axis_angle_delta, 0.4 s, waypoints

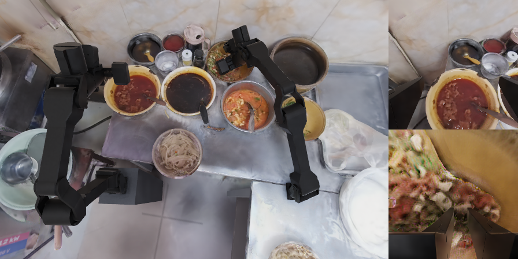R 558 -107 29, 43 15 -89, 47 -88 8, 15. L 353 342 288, 79 -1 -62, 0 -100 2, 86. Camera -31 53 883, 29 0 -96, 3 -100 1

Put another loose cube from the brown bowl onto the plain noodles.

right position: 0.0 0.0 0.0; gripper: 1.0
left rotation: 0.75 -0.01 -0.66 0.1
